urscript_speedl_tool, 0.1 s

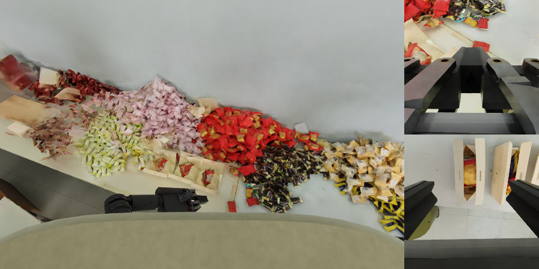R 668 686 73, 1 100 5, 97 0 -22, 75. L 10 716 246, 72 64 25, 33 0 -94, 0. Base. Camera 865, 1 77 64, 100 -1 0

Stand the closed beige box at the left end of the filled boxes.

halt
